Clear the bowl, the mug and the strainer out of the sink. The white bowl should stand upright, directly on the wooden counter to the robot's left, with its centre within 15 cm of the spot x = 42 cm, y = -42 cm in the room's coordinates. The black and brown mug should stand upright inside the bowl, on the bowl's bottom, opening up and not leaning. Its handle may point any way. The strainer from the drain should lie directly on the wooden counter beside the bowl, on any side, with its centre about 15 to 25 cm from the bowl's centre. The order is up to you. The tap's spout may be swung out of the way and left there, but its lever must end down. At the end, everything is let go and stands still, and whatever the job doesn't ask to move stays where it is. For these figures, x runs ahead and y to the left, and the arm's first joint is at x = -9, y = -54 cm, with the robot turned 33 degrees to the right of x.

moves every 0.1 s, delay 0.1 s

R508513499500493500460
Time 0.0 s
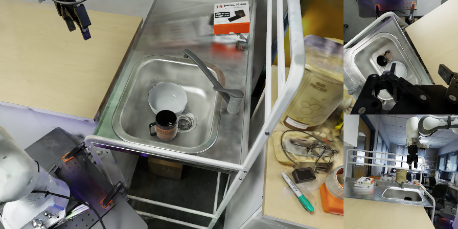C555 R433633414510598482431520569088e382566315

R517527499501485500460
R531548498501473500460
R542563495501464500466
R549574493501458500476
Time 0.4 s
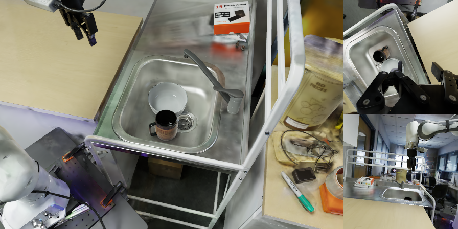C555 R439643415513598486418519555054e383565315

R550579492501455500486
R550580492501453500500
R549580493501453500500
R549579494501452500500
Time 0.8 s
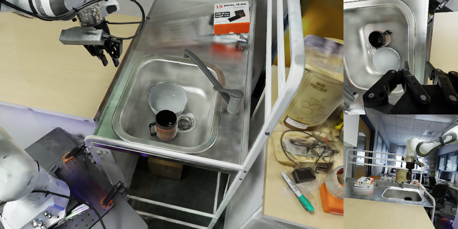C555 R455667413517598494403517515040e388565318

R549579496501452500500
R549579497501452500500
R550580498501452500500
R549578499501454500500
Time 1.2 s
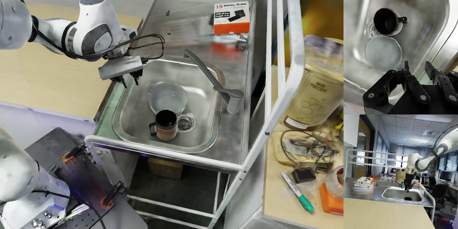C555 R470694411516599506408517464040e402566328

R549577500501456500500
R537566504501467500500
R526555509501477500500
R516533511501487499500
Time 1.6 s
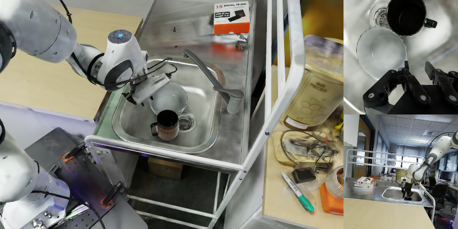C555 R479712409513599510424517438040e414569339

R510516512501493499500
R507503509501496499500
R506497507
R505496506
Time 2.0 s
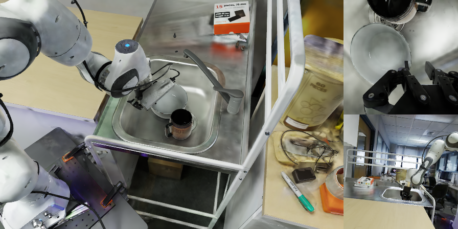C555 R481717410513599511427517434040e419572344

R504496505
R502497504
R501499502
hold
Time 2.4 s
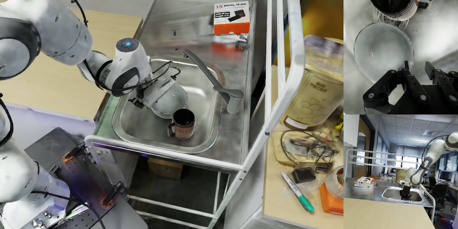C555 R482716412513598512428518433040e419572344

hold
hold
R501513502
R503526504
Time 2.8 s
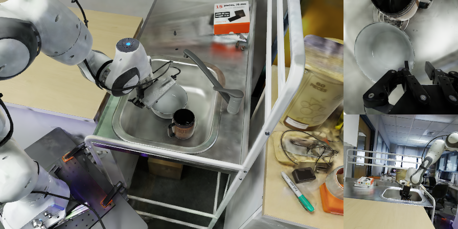C555 R482716412513598512428518433040e420573345

R504536505
R505541506
R506538506
R507533505
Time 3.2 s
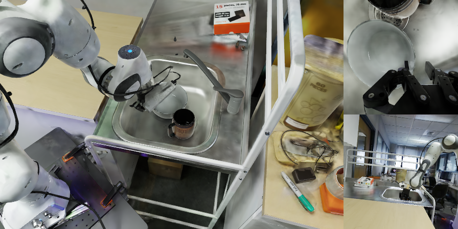C555 R482727413513598512428518433040e425577350

R506521504
R506511503
R505504501
R504501500
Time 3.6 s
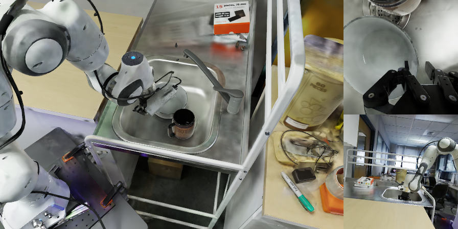C555 R483731414512598512428517433040e428580353

R503500499
R502500499
R502500499
hold
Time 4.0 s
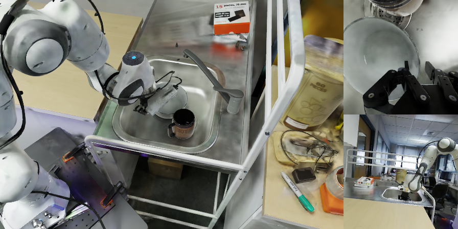C555 R484731414513598512428518433040e428580353

hold
R500501500500501500460
R500500500500501500460
R500501500500501501463
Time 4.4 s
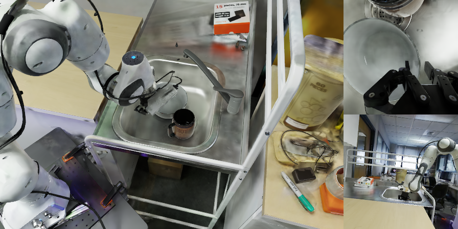C555 R484731414513598512428518433027e428580353

R500501500500500500473
R500501500500500500484
R500500500500500500494
R499500500500500501494
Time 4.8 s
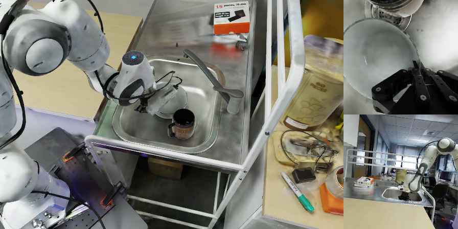C555 R484731414513598512428518433007e428580353

R499500500500500501494
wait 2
R500488500500500500494
R500476500501500499494
R501455506
R502435510502500498494
R502414520
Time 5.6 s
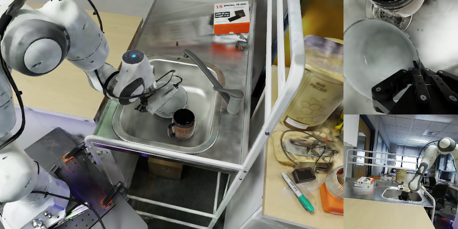C555 R484727415513598512428518433007e425578351

R500401526
R487399529
R475402531
R453417528
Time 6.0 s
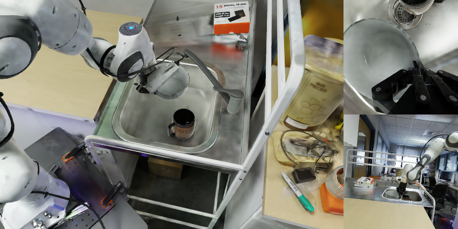C555 R484702424515598513428520433007e416571342

R436431526
R421451520
R412465514
R408479506
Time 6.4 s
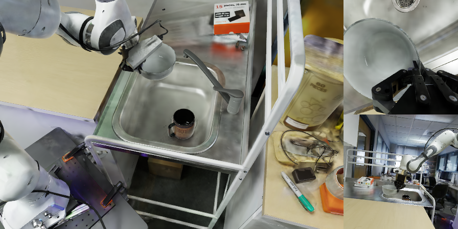C555 R465687434515598513428519433007e405567336

R408486501
R409489498
R411489498
R413488498
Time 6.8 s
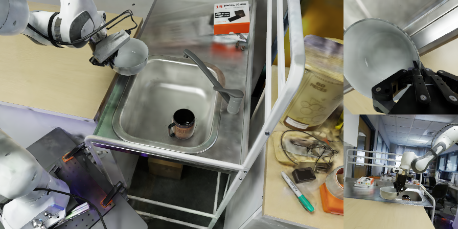C555 R436687438513598513428518433007e397566332

R414488499
R415488499
R415488500
R420490501
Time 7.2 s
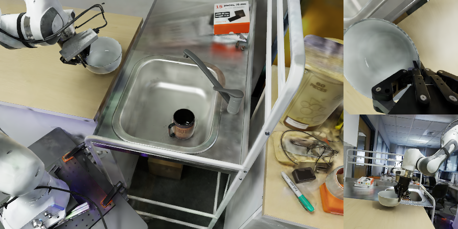C555 R409687440513598513428518433007e391565329

R424492502
R441494504
R455497506
R475497506
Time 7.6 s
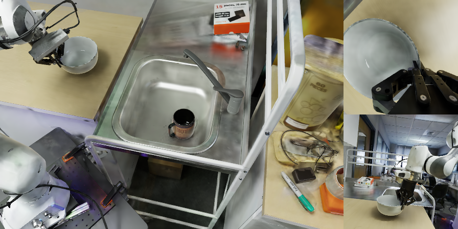C555 R387688441514598514428520433007e388565330

R490497505
R498495505
R501493504
R502492503
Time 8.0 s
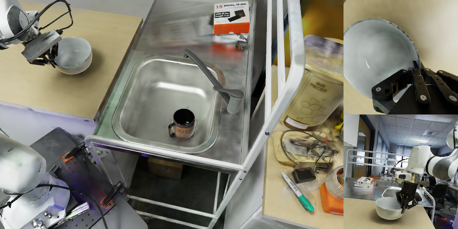C555 R384689441514598513428519433007e388566331

R502491503
R502492502
R502494501
R501496499
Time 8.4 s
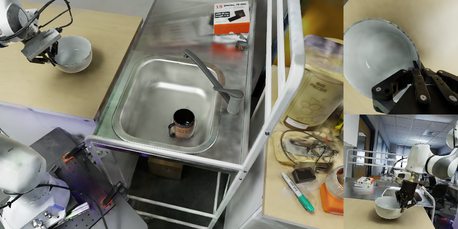C555 R384688442514598513428520434007e389566331

R501498498
R501498498
R501498498
R500498498
R500499498
